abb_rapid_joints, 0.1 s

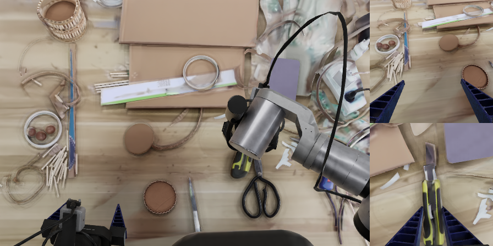R joints -52 -34 57 -85 -46 80 -15, 383 -135 15, 17 -5 -98, -31 -95 0, 35. L joints 50 17 -12 -140 12 29 93, 237 216 104, 79 -13 -60, -15 -99 2, 103. Camera 133 25 1136, 26 -1 -97, -4 -100 0
T_ROB_R: MoveAbsJ [-51.8,-34.2,57.0,-85.5,-45.9,80.1,-15.0], vmax, fine, tool0;
T_ROB_R: g_MoveTo 35.2;
T_ROB_L: MoveAbsJ [49.8,17.4,-11.9,-140.1,11.6,28.5,93.3], vmax, fine, tool0;
T_ROB_L: g_MoveTo 103.4;

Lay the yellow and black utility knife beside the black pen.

T_ROB_R: MoveAbsJ [-51.3,-34.2,57.4,-88.0,-45.1,81.2,-13.0], vmax, fine, tool0;
T_ROB_R: g_MoveTo 0.0;
